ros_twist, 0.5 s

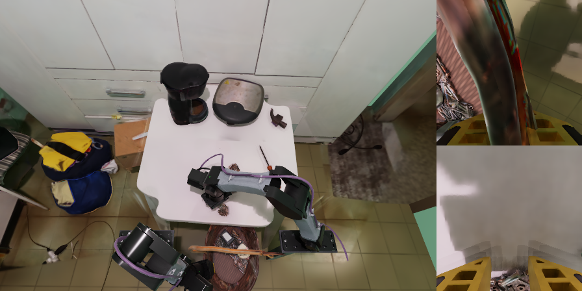R 152 39 18, -2 -3 -100, 56 -83 1, 25. L -93 71 -78, 11 -44 -89, -17 87 -46, 13. Camera -119 43 972, 49 -1 -87, 0 -100 1

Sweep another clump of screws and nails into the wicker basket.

right_twist: {linear: {x: -0.053, y: -0.038, z: 0.006}, angular: {x: 0.00, y: 0.00, z: -0.11}}
right_gripper: {position: 0.024}
left_twist: {linear: {x: 0.000, y: 0.000, z: 0.000}, angular: {x: 0.00, y: 0.00, z: 0.00}}
left_gripper: {position: 0.000}
